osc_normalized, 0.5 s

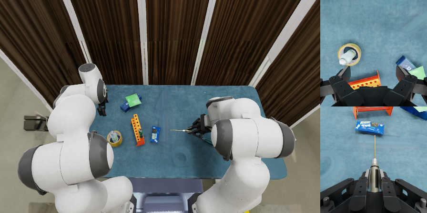R 417 -171 81, 12 69 -71, 99 -5 12, 16. L 479 335 232, 0 0 -100, 100 5 0, 85. Camera -91 20 1133, 55 0 -84, 1 -100 1

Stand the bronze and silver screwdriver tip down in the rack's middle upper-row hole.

[0.027, 0.191, 0.124, -0.057, -0.358, 0.460, 1.00, 0.000, 0.000, 0.000, 0.000, 0.000, 0.000, -0.99]
